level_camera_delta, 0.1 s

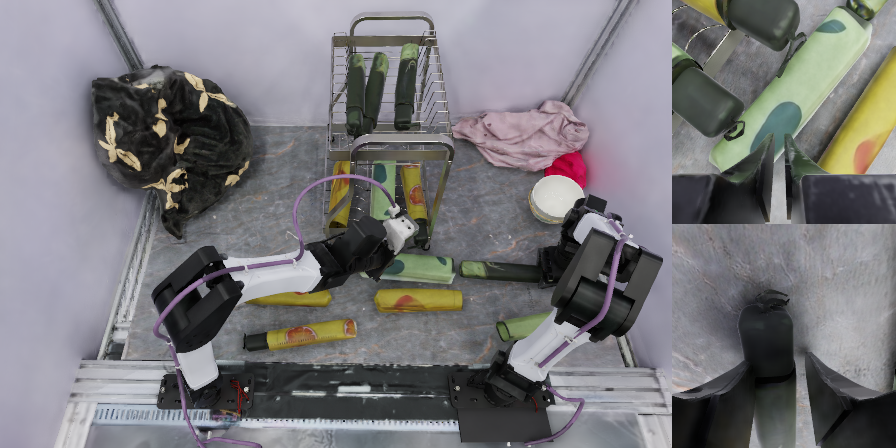R 478 945 410, 23 97 -3, -10 -1 -99, 36. L 103 872 427, 66 60 46, 57 0 -82, 7. Camera 962, -2 86 51, 100 2 0

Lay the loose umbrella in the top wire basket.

R494465500500500507497 L500500500500500500499
